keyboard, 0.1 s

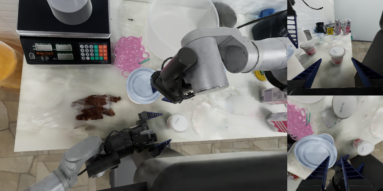R 162 551 102, 0 100 0, 79 0 -61, 40. L 201 607 -17, 94 17 31, 31 0 -95, 103. Camera 700, 18 97 17, 98 -18 0

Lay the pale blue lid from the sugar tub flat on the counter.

R> x1
